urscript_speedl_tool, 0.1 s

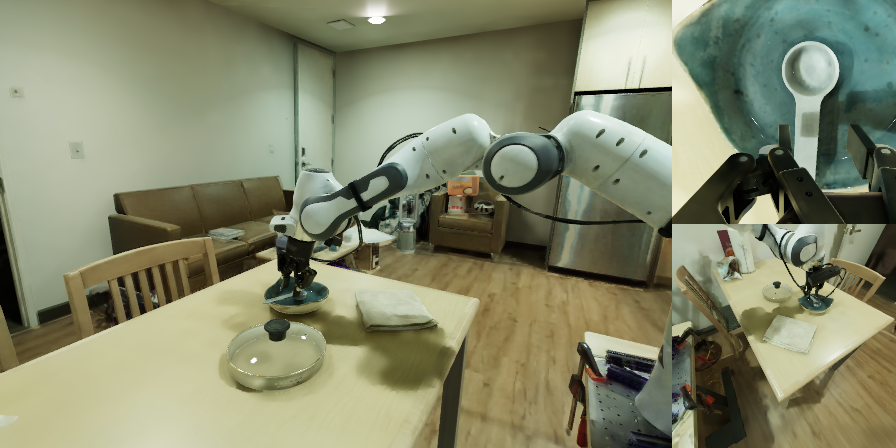R -121 405 917, -22 97 12, 71 24 -66, 46. Camera 461, 0 23 97, 100 -1 0

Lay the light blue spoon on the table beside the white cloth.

speedl(in_tool([0.000, 0.003, 0.018, -0.05, 0.03, 0.02]), a=5)
rq_move(123)
